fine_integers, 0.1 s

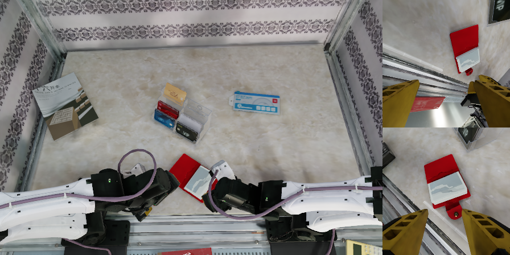R 109 -57 64, 41 49 -77, 57 -80 -20, 58. L 85 102 103, 24 -33 -91, 54 -74 41, 92. Camera -159 -12 942, 49 2 -87, -1 -100 -4
10901,-5711,6362,-25381,-7160,-7961,5797,8451,10250,10329,26029,8498,1878,9239

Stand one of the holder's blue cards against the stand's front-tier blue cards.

10129,-7396,5379,-24968,-10553,-9325,5762,8461,10259,10335,26021,8503,1879,9282
